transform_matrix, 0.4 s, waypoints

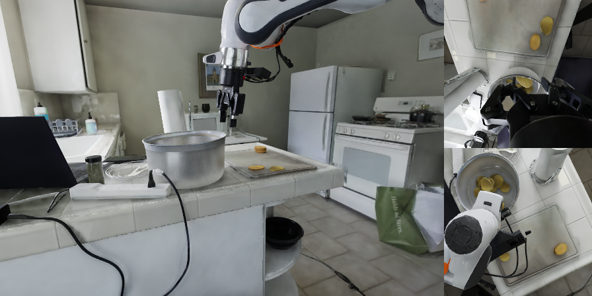R 706 149 170, 14 1 -99, -92 37 -13, 69. Camera 219 692 243, 67 -71 -21, -73 -68 -3
matrix: -0.365 -0.920 0.143 0.706 -0.929 0.370 0.014 0.149 -0.066 -0.128 -0.990 0.170; gripper: 0.069

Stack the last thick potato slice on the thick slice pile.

matrix: -0.325 -0.943 0.077 0.664 -0.945 0.327 0.025 0.100 -0.048 -0.064 -0.997 0.144; gripper: 0.070
